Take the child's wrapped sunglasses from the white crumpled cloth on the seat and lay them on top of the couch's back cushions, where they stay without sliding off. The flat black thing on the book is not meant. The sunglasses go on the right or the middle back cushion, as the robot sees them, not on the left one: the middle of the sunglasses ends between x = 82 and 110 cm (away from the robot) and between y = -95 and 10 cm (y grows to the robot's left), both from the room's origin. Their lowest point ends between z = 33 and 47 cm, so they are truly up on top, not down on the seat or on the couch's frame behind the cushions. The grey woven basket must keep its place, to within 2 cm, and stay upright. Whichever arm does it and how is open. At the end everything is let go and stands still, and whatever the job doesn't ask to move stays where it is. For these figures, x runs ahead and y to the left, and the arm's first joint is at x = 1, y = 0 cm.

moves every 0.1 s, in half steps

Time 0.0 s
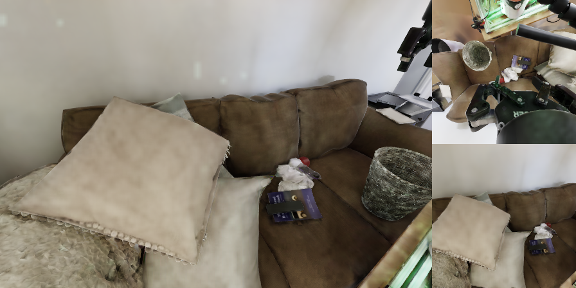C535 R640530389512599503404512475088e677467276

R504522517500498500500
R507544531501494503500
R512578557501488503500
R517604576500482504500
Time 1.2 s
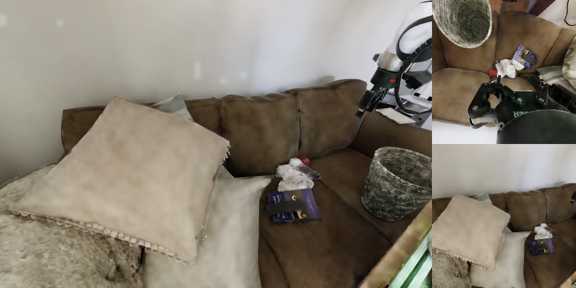C535 R646580419498600508419504442081e668461311

R511666606503458510500
R511666610503458508500
R510666614506460507494
R511670617507460505494
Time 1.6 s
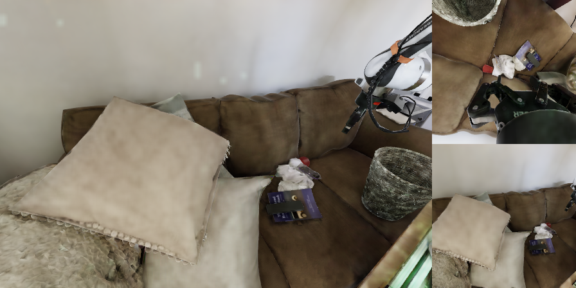C535 R647604431490599509432500427077e658466335

R510676614505462504494
R509682611505466504500
R504684607505472504500
R501686604504480506500
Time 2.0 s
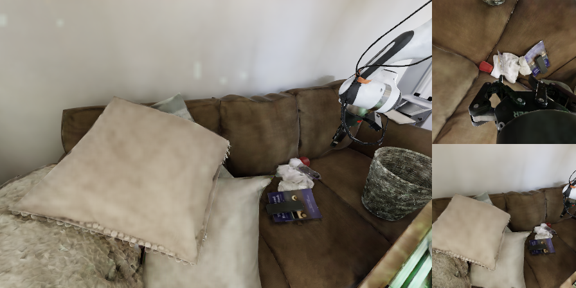C535 R649626441488599508444499417073e652478356

R496682595505488504500
R492678589505494504500
R488660577505496504494
R486644568506498502494
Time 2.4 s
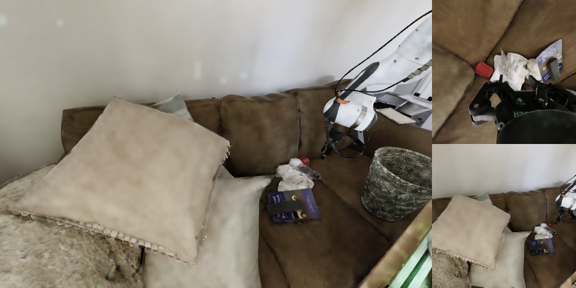C535 R648651449486599506448498414072e653498374

R486614557507500503494
R488590551507500503500
R492554542507500505500
R496528537507500505500
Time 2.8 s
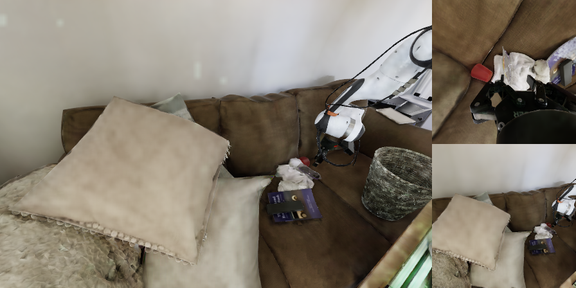C535 R646667452486599506449498414066e653512381

R500508532507500503500
R499500528506500502500
R499498523
R499500519
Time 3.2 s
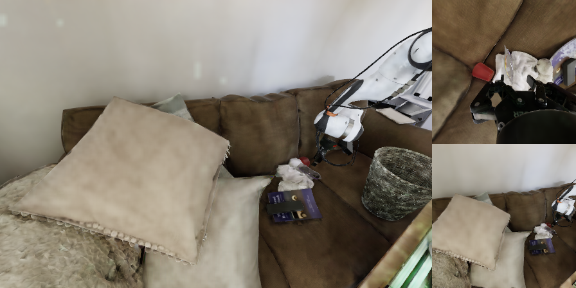C535 R646667454486599507449499414066e653513382

R500502515
R501504509
R502504505
hold
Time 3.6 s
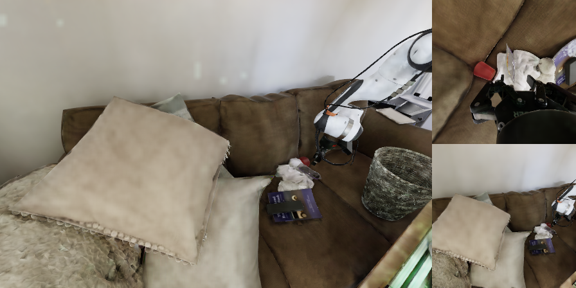C535 R646668456485599508449500414066e654514382

hold
hold
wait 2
R499526497502498501500
R500548496503496499500
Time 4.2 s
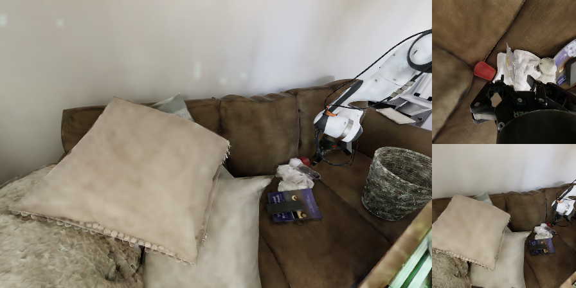C535 R646669456485598509449500414066e654515382

R502552496
R501558498500496500490
R498554504500496500490
R496548509502496501492
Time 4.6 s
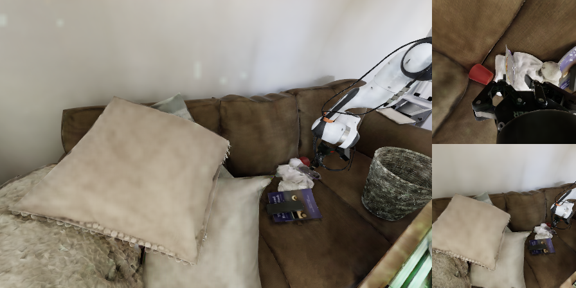C535 R646676455485598509450500413056e655520384

R495542511
R496532509
R497528507501498498494
R497524507501498498494
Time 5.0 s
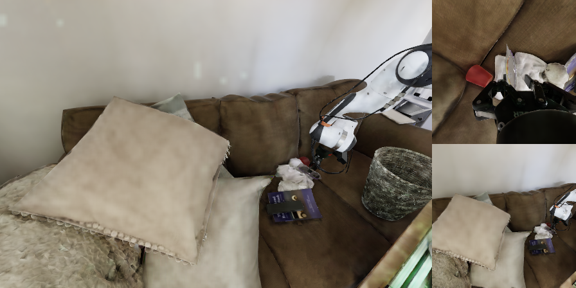C535 R645681456485598509451501413052e655526386

R497522507
R497522507
R498522506
R498518506
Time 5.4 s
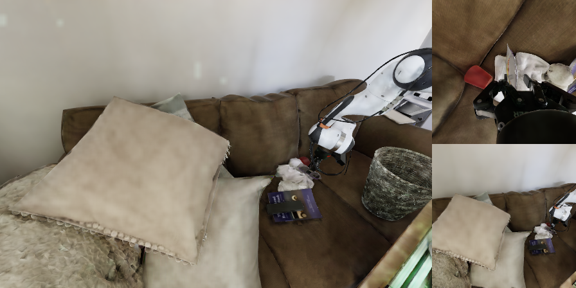C535 R645684456485598509451501413050e655528386

R498512504501498498460
R498508504501498498460
R498504504501498498460
R499502502501498498462
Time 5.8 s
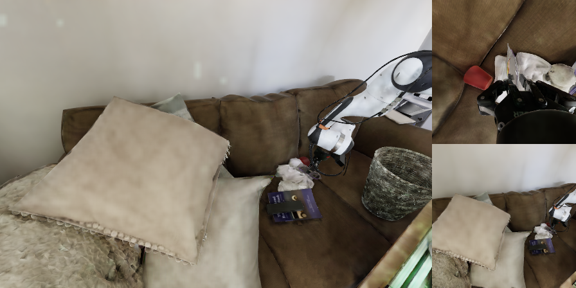C535 R645685457485598510451501413025e655529386

R499502502501498498471
R500502500498498499480
R500502500498498499486
R500502500498500499486
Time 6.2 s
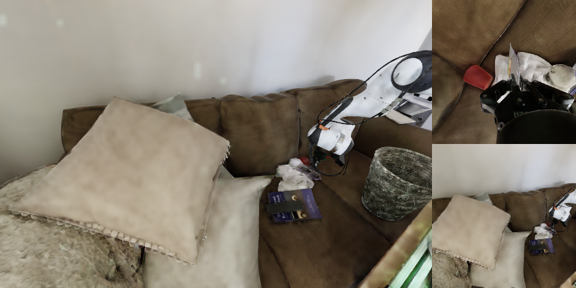C535 R645685457485598510452502412014e655530386

R500502500498500499486
hold
hold
hold
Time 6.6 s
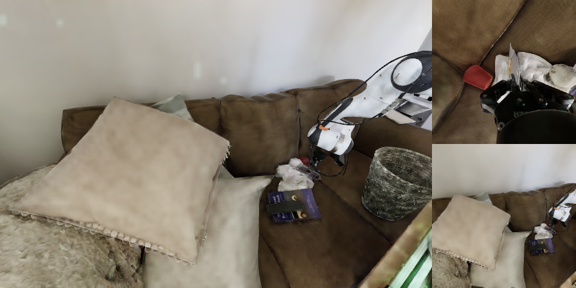C535 R645685457485598510452502412014e655530386

hold
hold
hold
hold
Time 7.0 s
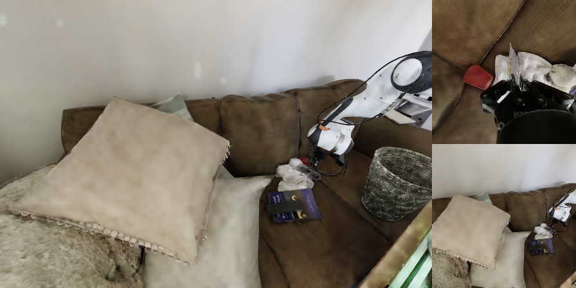C535 R645685457485598510452501412014e655530386

hold
hold
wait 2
R500474496
R502450496
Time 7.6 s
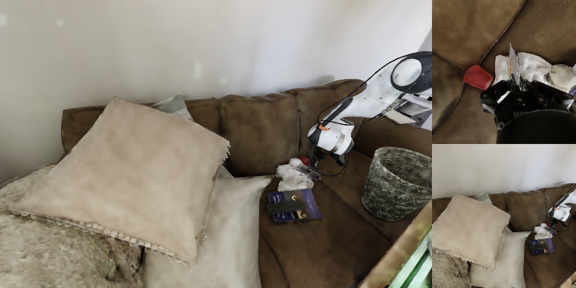C535 R645685457485598509452501412014e655529386

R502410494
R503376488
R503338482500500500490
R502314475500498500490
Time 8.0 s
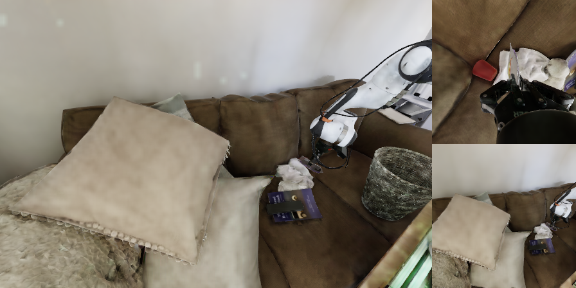C535 R645675460485598511452503412014e655522385

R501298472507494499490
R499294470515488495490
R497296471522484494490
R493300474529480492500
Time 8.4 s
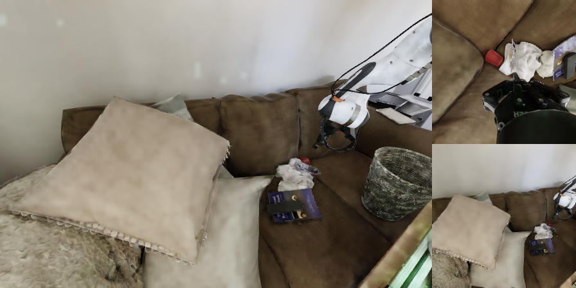C535 R644645464486597519456511411000e655500375

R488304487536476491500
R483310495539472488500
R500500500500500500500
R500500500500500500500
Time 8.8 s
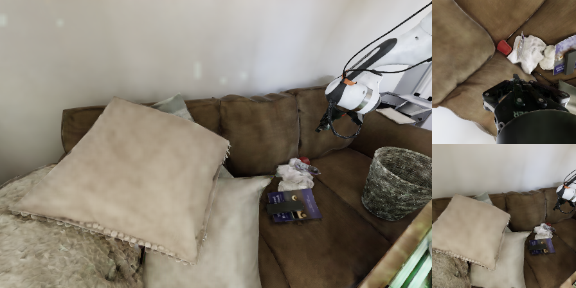C535 R640625466486595529462522410000e655487366

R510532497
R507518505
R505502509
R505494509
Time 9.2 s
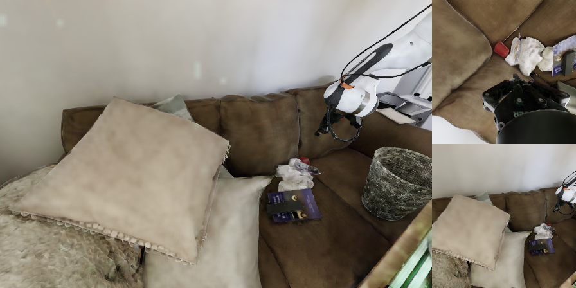C535 R641629465486595527462520410000e655489368

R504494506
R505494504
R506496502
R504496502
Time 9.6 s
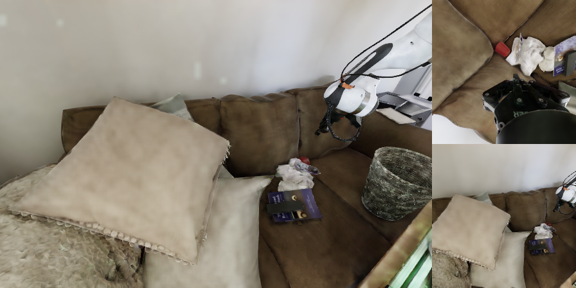C535 R641628466486595528462521410000e655489368

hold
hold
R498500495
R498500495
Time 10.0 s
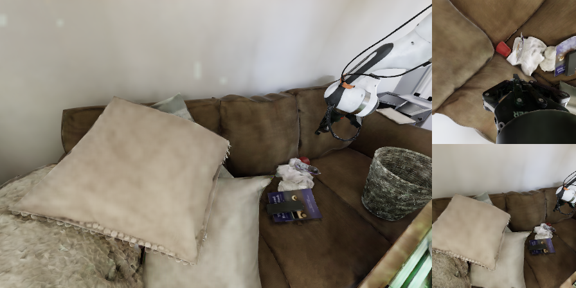C535 R641628467486595529462522410000e656489368

R500500494
R502500494
R502500494
hold
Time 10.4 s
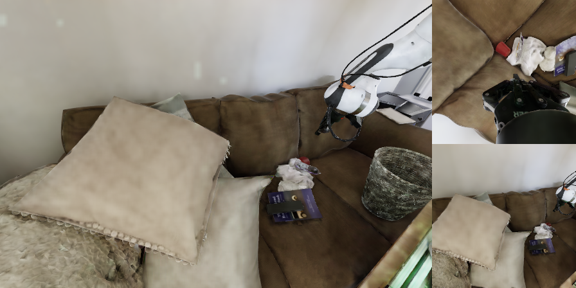C535 R641628466486595529462522410000e656489368

hold
hold
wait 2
R507526505492500499540
R513554510484502498540
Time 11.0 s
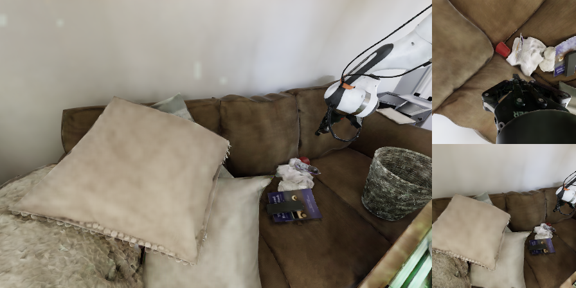C535 R642629466486595528462521410007e656490368

R520588515469504496540
R523616524457508495540
R519630534451510493540
R515636538449510492538
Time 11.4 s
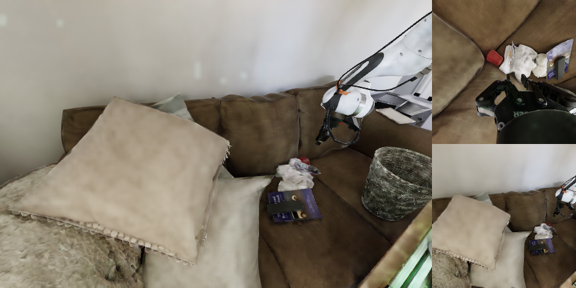C535 R646642464488599508460502408041e655499374

R508642538452508491529
R505644535454508492521
R501630530468506494512
R496614526481504494500
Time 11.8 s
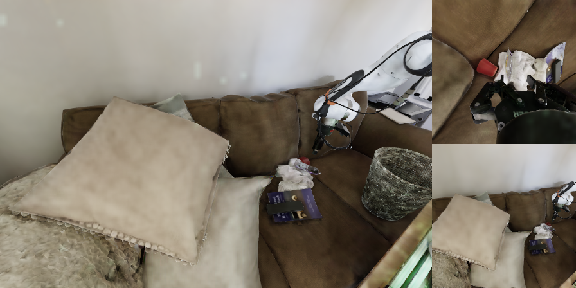C535 R647660465490599488458484411066e654517383

R495578524490502494500
R494544521493502495500
R494518519495502496500
R495504517
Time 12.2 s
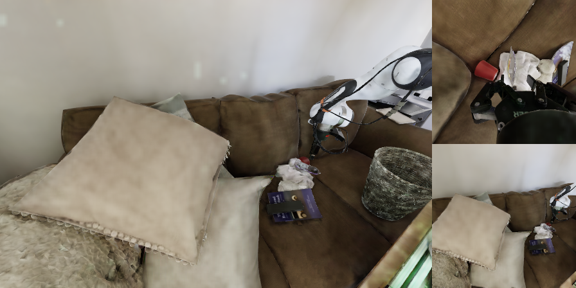C535 R647667467490599486457483411066e653526385

R497500514
R498502510495502496500
R499506508
R497508507
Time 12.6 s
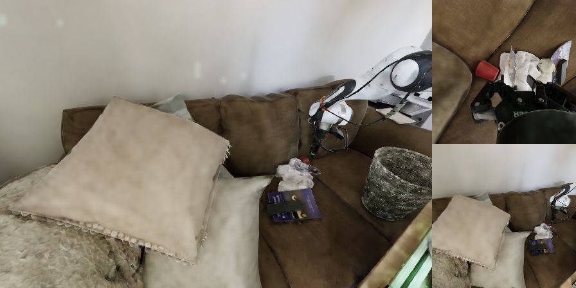C535 R647667468491598484456482412066e653527386

R496506505
R497504503
hold
R503496499
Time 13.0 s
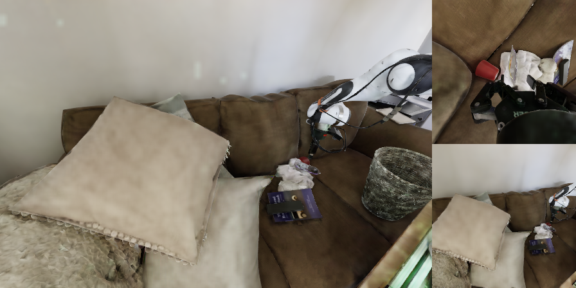C535 R646668468492598484456482412066e652529386

R503496499
R502496496
R499496497
R499496497
R499496497
R499496497
R499496497
R499496497
R499496497
R499496497
R500496496
R500496496
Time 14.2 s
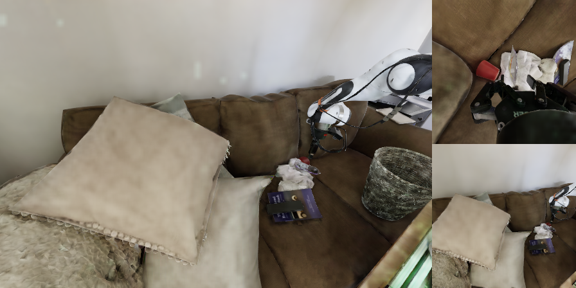C535 R646668468492598484456482412066e652529386

R500498496
R500498496
R498500495
R498500495
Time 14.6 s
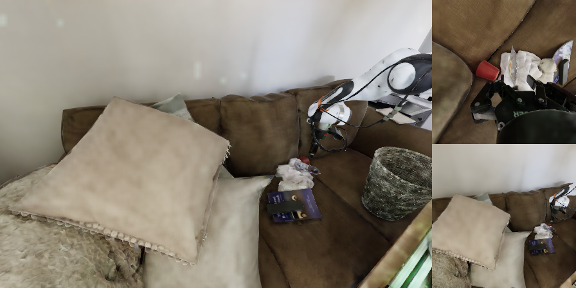C535 R647667468492598484456482412066e652528386

hold
hold
hold
hold
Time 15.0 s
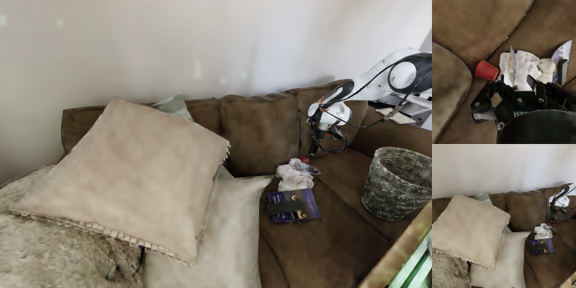C535 R646667468492598483456482412066e652528386

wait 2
R496526490503502499500
R490550477504504500500
R489576474505506498491
R487590478505506498491
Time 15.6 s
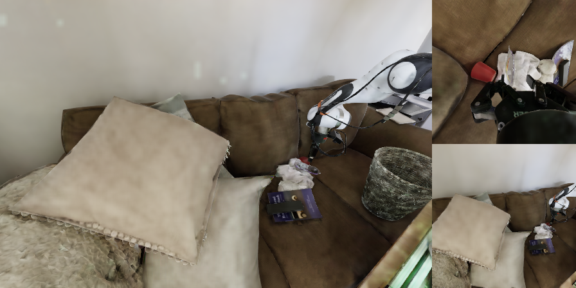C535 R645672464492598484456482412060e652529386

R492580488505506498494
R494574498505506498496
R495564507504506500500
R495548513504506500500
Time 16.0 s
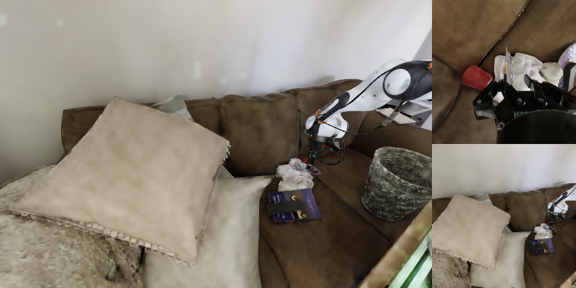C535 R645681460492598484455482412052e652533386

R494534519504506500460
R495526524504506500460
R497520524504506500460
R497518523504506500460
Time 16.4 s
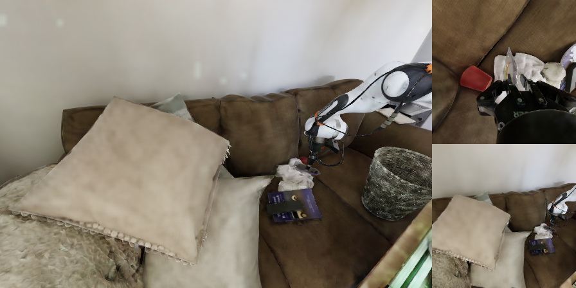C535 R644682460492598484455482412027e651535386

R496520520504506500469
R496520520504506500477
R497520518503504499486
R499518513503502499494
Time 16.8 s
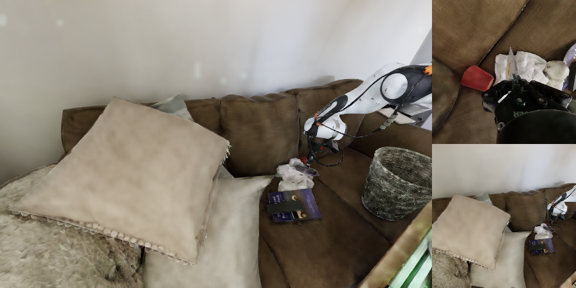C535 R644683462492599485454483413006e651536386

R501514509503500499494
R500510506500500500494
R500510504
R500510504
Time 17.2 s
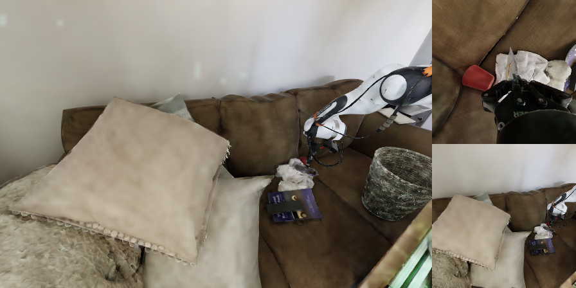C535 R644684462492599486453484413006e652537386

R501510503
R501508503
R501498503
R502488501
R500472500
R500458500
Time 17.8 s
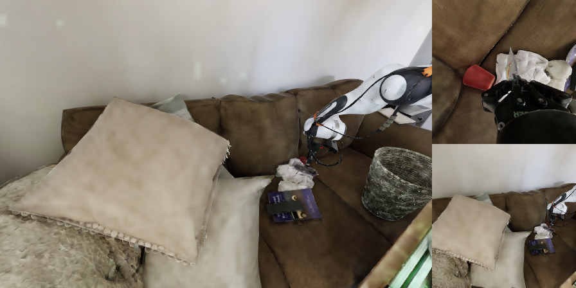C535 R644683463492599486453484413006e652537387

R501458498
R502462494
R503470488
R504476484
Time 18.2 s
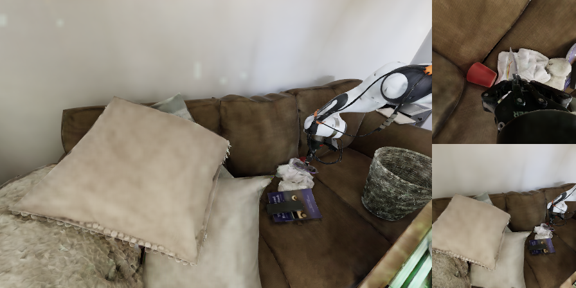C535 R644681465491599488453485413006e652536386

R503478482
R504478484
R503482486
R503488493
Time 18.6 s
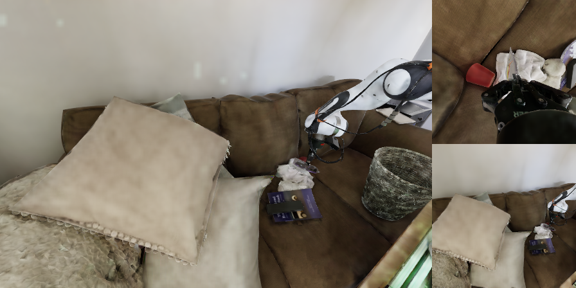C535 R644679463491599486453484413006e652533386

R502496494
hold
R500504500
R499504502
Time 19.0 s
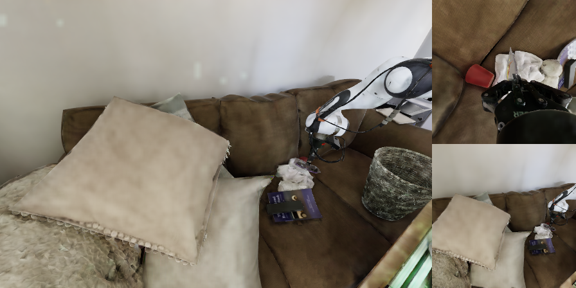C535 R644678462491599485453483413006e652532386

R498504504
R498504506
R498504506
R500504506
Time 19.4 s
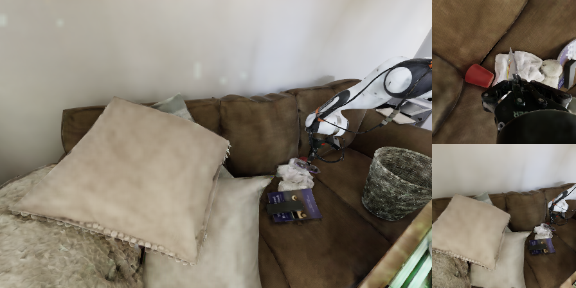C535 R644678462492599485453483413006e651532386

R500504504
R500504504
R500504504
R500504504
R500504504
R500504504
R500504504
R500504506
R500504506
R498502504
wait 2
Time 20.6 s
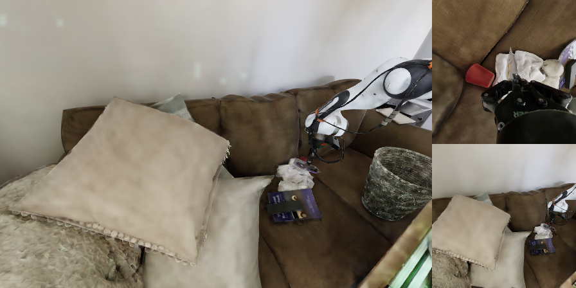C535 R644678462492599485453483413006e651533386

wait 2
R500504500
R500510500
R500512500
R500512500
R499508502502500501540
R499504502502500501540
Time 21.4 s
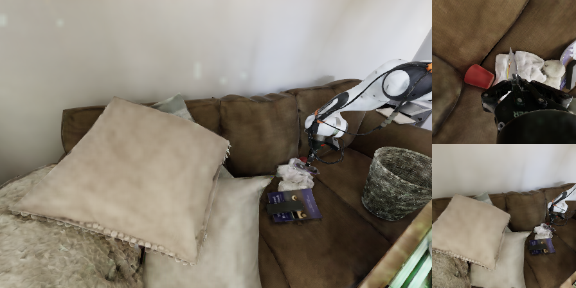C535 R644680462492599485453483413008e651534386

R498502504502500501540
R499500502502500501539
R499500502502500501531
R499502502500500500522
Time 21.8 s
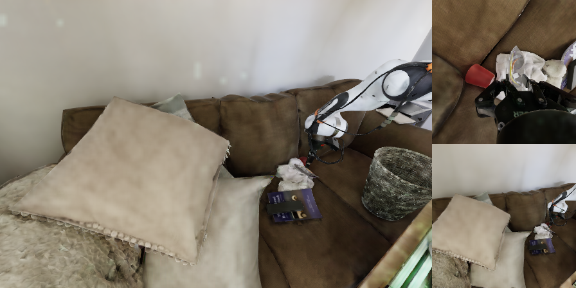C535 R644680463492599486453484413045e651534386

R498502499500500500514
R498502499500500500505
hold
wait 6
R502500496513500494500
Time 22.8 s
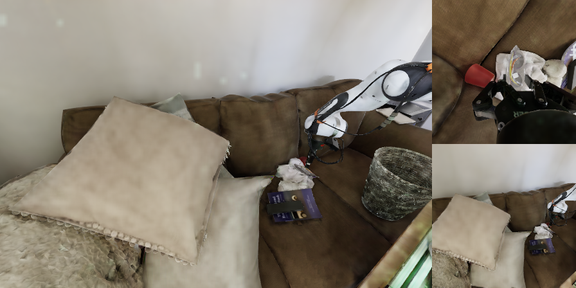C535 R644680463492599487453485413055e651534386

R500500494525500486500
R501500481534498481500
R499494465536498476500
R504482458537498474500
